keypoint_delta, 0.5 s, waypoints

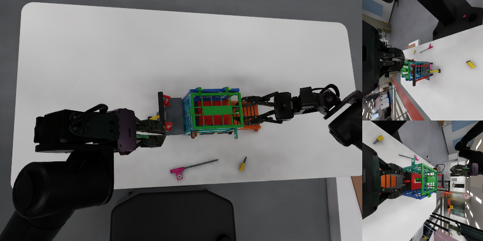R 305 751 152, -88 46 -6, -7 0 100, 25. L 66 604 65, 71 71 5, -7 0 100, 0. Camera 843, 17 97 16, 98 -18 0

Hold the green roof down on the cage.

R520491503500500496499500505 L500501498500499503501499503
